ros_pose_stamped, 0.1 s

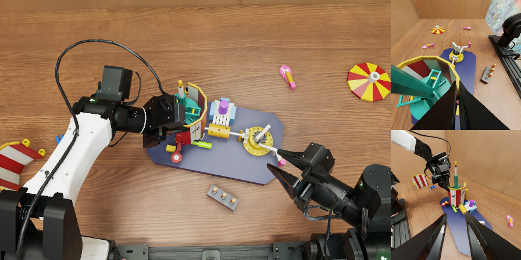R 183 -127 254, 62 72 -30, 76 -65 -1, 33. L 287 58 168, 3 -85 -53, -100 -3 0, 4. Camera 30 36 886, 33 -1 -94, -2 -100 0
right_pose: {position: {x: 0.1834, y: -0.1268, z: 0.2539}, orientation: {x: -0.734, y: -0.334, z: -0.535, w: 0.249}}
right_gripper: {position: 0.0326}
left_pose: {position: {x: 0.2872, y: 0.0583, z: 0.1677}, orientation: {x: 0.628, y: -0.607, z: 0.350, w: 0.338}}
left_gripper: {position: 0.0039}

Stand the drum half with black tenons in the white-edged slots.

right_pose: {position: {x: 0.1832, y: -0.1266, z: 0.2540}, orientation: {x: -0.734, y: -0.334, z: -0.535, w: 0.249}}
right_gripper: {position: 0.0337}
left_pose: {position: {x: 0.2862, y: 0.0592, z: 0.1646}, orientation: {x: 0.629, y: -0.606, z: 0.350, w: 0.339}}
left_gripper: {position: 0.0000}
